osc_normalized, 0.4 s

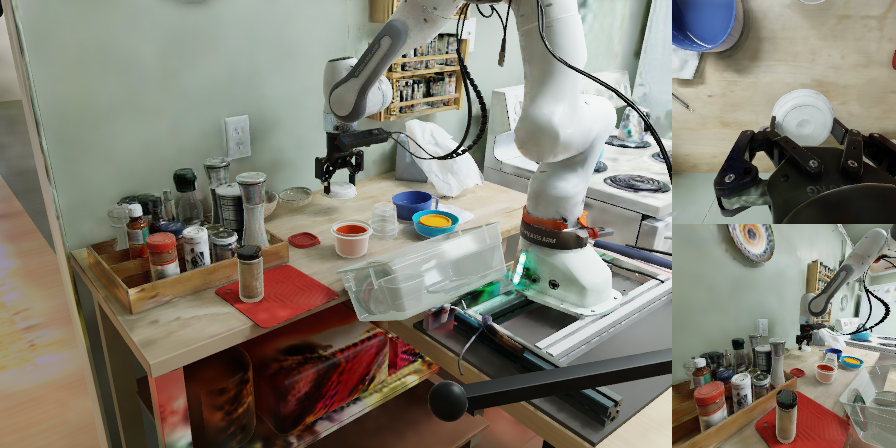R 556 131 67, 3 -1 -100, 0 100 -1, 79. Camera -598 973 572, 75 -54 -39, -58 -81 0

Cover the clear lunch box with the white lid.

[-0.002, 0.002, -0.009, 0.002, -0.007, 0.003, 0.12]
